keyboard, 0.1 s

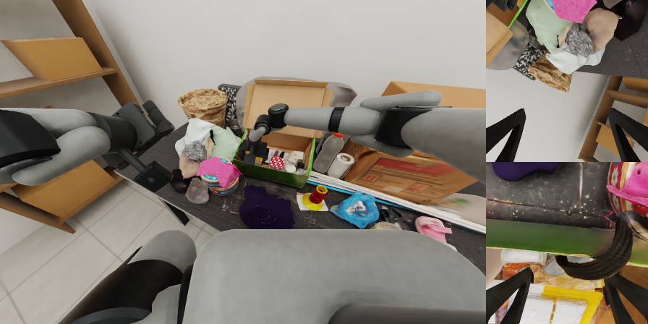R 41 437 433, 0 100 0, -97 0 23, 79. L -206 184 262, 0 61 79, -82 46 -35, 89. Base. Camera 508, -1 71 70, 100 1 0

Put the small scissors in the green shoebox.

R> z6 L> x1
